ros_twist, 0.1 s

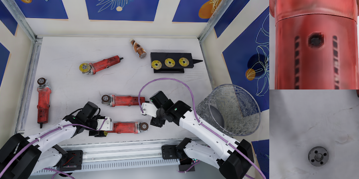R 187 -170 102, 21 13 -97, 94 -29 16, 67. L 141 90 26, -3 -60 -80, -100 5 0, 49. Camera -18 23 925, 39 -10 -91, -6 -99 9

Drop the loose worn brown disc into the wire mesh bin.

right_twist: {linear: {x: -0.097, y: 0.122, z: -0.041}, angular: {x: -0.07, y: 0.28, z: -0.44}}
right_gripper: {position: 0.068}
left_twist: {linear: {x: 0.000, y: 0.000, z: 0.000}, angular: {x: 0.00, y: 0.00, z: 0.00}}
left_gripper: {position: 0.006}
